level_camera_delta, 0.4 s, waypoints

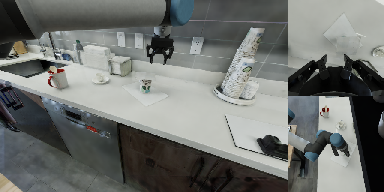R 84 179 644, 1 94 34, -100 -1 6, 59. Camera 385, 2 53 85, 100 -3 0

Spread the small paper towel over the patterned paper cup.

R500488497500500499501
